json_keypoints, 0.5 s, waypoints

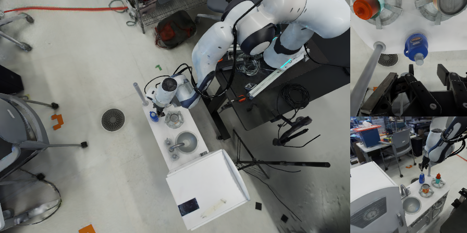R 736 -11 184, 28 -2 -96, 3 100 -1, 46. Camera 742 315 1256, -9 -22 -97, -93 38 0
{"arm": {"points": [701.6, -7.9, 298.9, 734.9, -43.7, 184.4, 736.6, 22.7, 183.4]}}

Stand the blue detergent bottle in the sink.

{"arm": {"points": [725.4, -15.8, 234.5, 759.6, -49.5, 119.6, 760.5, 16.8, 119.6]}}
